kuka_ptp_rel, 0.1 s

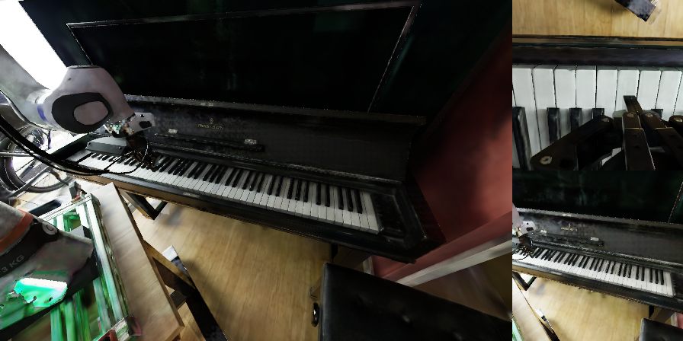R joints 51 8 -15 -165 8 173 -3, 286 192 46, 1 0 -100, -51 86 0, 0. Camera 277 -432 473, 46 54 -71, 73 -68 -5

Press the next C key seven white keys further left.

PTP_REL {A1 0.56, A2 0.91, A3 1.33, A4 0.43, A5 0.63, A6 0.40, A7 1.28}
